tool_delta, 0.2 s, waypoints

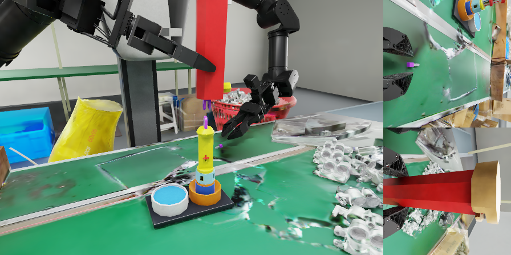R 35 48 494, 89 44 12, 13 1 -99, 47. L 124 325 793, -73 50 -47, -53 1 84, 27. Camera 366, -1 34 94, 100 2 0

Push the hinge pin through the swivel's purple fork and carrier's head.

R498505498500500499484 L500500500500500500499
